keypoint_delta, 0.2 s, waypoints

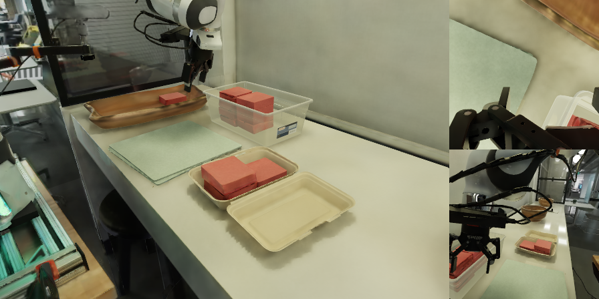R -113 267 1013, -25 93 25, 46 -11 88, 88. Camera 409, -2 45 89, 100 5 0

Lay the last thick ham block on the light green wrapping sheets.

R483513541479490520504495505
